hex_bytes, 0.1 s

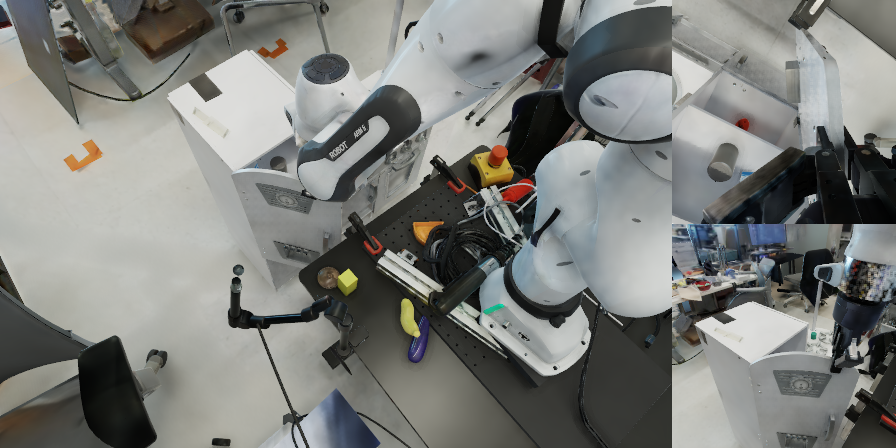R -38 802 495, -6 100 2, -28 0 -96, 10. Camera 1281, 0 89 46, 100 0 0

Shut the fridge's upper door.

7FF75C8007F9804723FFF
